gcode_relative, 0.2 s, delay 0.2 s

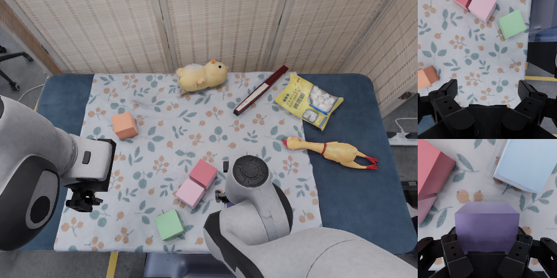R 338 -92 86, 0 -1 -100, 2 -100 1, 65. L 340 242 318, 4 -1 -100, -100 3 -4, 85. Camera 201 -17 873, 40 2 -91, 1 -100 -2

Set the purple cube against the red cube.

T1 G91 G1 X33.2 Y12.1 Z35.8 A0.1 B0.1 C-6.8 S24.4
